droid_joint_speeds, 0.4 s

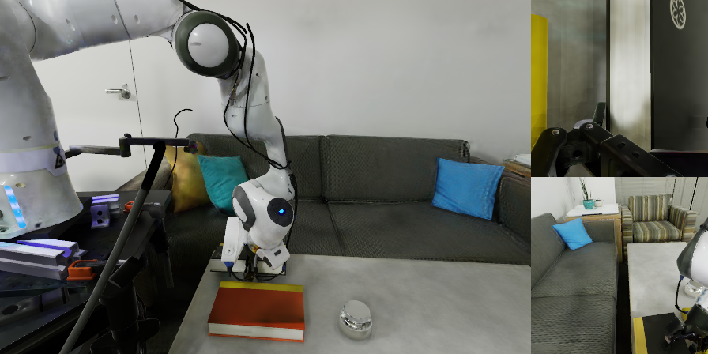R joints 11 77 9 -97 71 149 -52, 402 257 49, -24 57 -79, 16 82 55, 89. Camera 383 -563 617, 9 94 -32, 100 -10 0

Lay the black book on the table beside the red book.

[-0.02, 0.00, 0.01, 0.00, -0.01, 0.00, -0.01, 0.00]
